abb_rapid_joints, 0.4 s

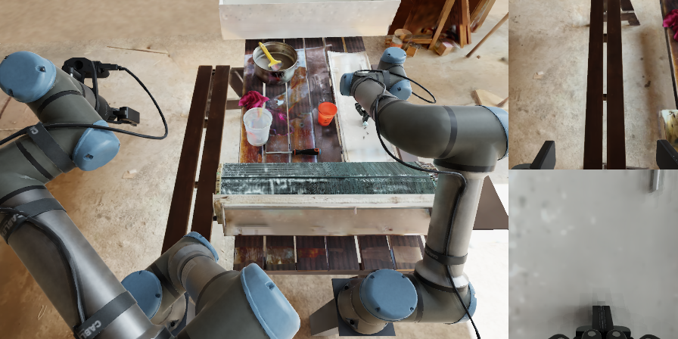R joints -91 -133 -75 -64 91 -1, 724 -455 26, -2 0 -100, 0 -100 0, 3. L joints -47 -54 -111 -84 72 40, 378 364 416, 48 -1 -88, -1 -100 0, 87. Camera -122 24 997, 52 0 -85, -1 -100 0
T_ROB_R: MoveAbsJ [-91.2,-132.8,-74.9,-64.4,90.9,-1.5], vmax, fine, tool0;
T_ROB_R: g_MoveTo 2.7;
T_ROB_L: MoveAbsJ [-46.5,-54.3,-110.6,-84.3,72.2,40.2], vmax, fine, tool0;
T_ROB_L: g_MoveTo 87.4;

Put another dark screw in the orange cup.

T_ROB_R: MoveAbsJ [-86.2,-127.4,-72.5,-71.8,91.1,3.4], vmax, fine, tool0;
T_ROB_R: g_MoveTo 0.0;
